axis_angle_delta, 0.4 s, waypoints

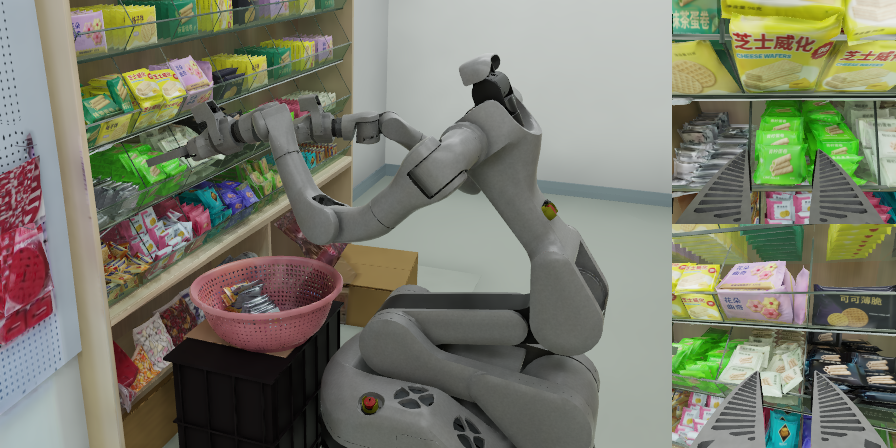R 696 -268 348, 98 18 -7, 19 -98 4, 67. L 781 67 339, 93 -1 -36, -1 -100 0, 84. Base. Camera -346 1677 858, 35 -87 -34, -93 -37 0

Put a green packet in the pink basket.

right position: 2.7 4.2 -6.5; rotation: 0.16 0.97 -0.20 6.8; gripper: 6.7
left position: 0.0 0.0 0.0; rotation: -0.98 -0.20 -0.07 0.1; gripper: 8.4
base: 0.0 0.0 0.0
